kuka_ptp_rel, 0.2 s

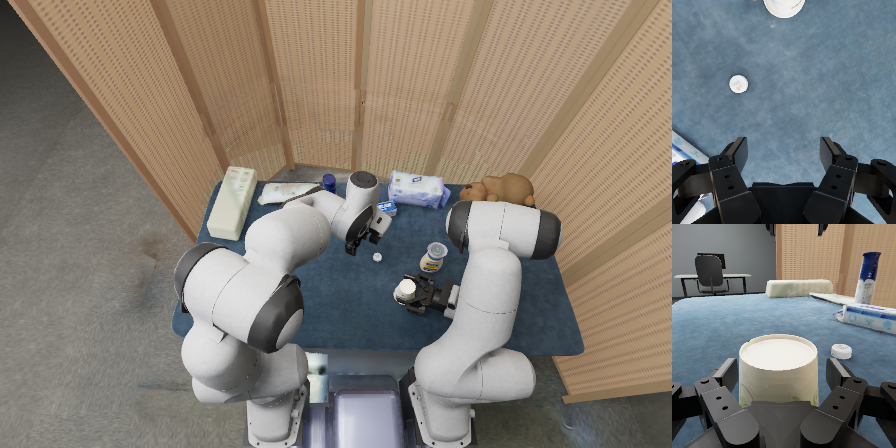R joints -3 37 -23 -155 92 84 126, 320 -166 53, 42 90 -14, 91 -42 0, 79. L joints 8 -1 -40 -136 0 135 44, 416 -11 195, -1 1 -100, -86 51 1, 64. Camera -128 38 1174, 54 2 -84, 0 -100 -2

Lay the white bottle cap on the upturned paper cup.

R: PTP_REL {A1 -0.07, A2 0.06, A3 0.00, A4 -0.07, A5 -0.02, A6 -0.13, A7 -0.20}
R: GRIP(85.0)
L: PTP_REL {A1 -2.49, A2 6.07, A3 1.25, A4 3.20, A5 5.61, A6 1.16, A7 -5.07}
L: GRIP(56.4)
